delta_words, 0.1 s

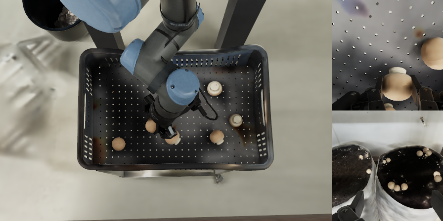R 298 520 1004, -4 54 84, 100 1 4, 88. L -54 1194 181, -26 95 -15, 55 2 -83, 39. Camera 1892, -1 98 19, 100 1 0

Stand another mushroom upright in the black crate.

L left 36 up 7 near 48 tipnear 6 cw 2 tipleft 10 close 38
